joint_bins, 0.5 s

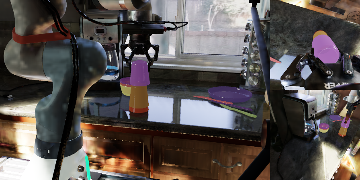R joints -1 -20 -13 -146 -6 128 -25, 414 -102 155, 2 0 -100, -26 96 -1, 65. Camera -612 -371 391, 92 26 -28, 27 -96 0

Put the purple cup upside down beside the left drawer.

128 127 128 129 128 126 128 71
